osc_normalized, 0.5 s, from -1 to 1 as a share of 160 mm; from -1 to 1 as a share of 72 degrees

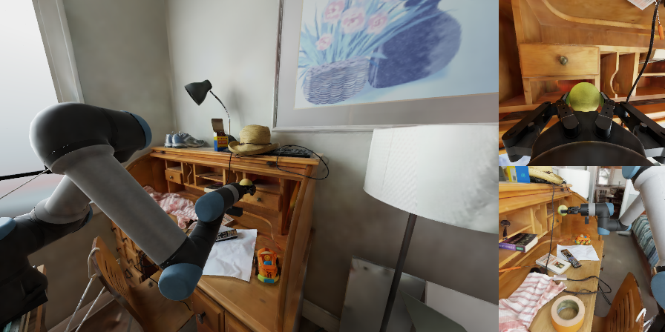R 624 -395 281, 98 18 -11, -18 98 1, 61. Camera 93 -732 509, 84 50 -21, 51 -86 0

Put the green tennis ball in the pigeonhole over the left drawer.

[-0.088, 0.716, 0.009, -0.002, 0.006, -0.017, 0.51]
